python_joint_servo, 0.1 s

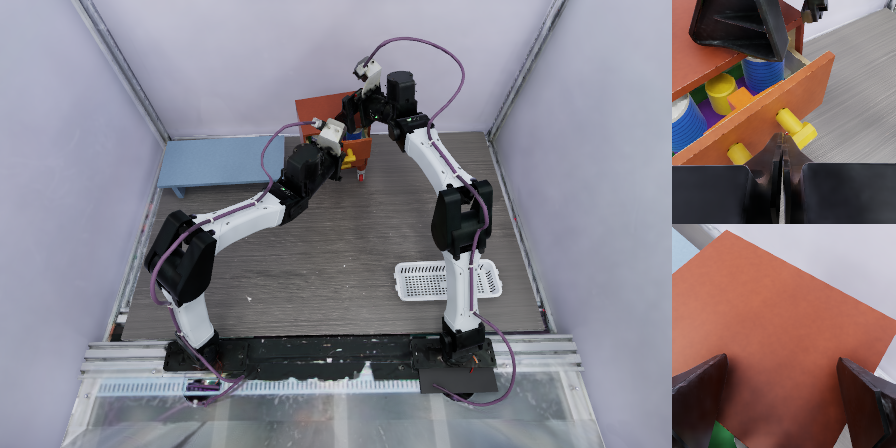R joints 15 125 116 -8 -30 -9, 584 -58 265, 67 70 -24, 73 -69 1, 76. L joints -40 105 75 22 -9 -1, 453 -38 238, 85 -50 -15, -51 -86 -1, 2. Camera -164 -24 929, 51 0 -86, -1 -100 -1
right.servo_j([0.261, 2.180, 2.026, -0.134, -0.517, -0.158])
right.gripper.move(0.076)
left.servo_j([-0.697, 1.841, 1.315, 0.381, -0.161, -0.012])
left.gripper.move(0.002)

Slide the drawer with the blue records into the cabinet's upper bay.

right.servo_j([0.262, 2.190, 2.024, -0.160, -0.516, -0.161])
left.servo_j([-0.691, 1.884, 1.344, 0.405, -0.163, -0.014])
left.gripper.move(0.001)
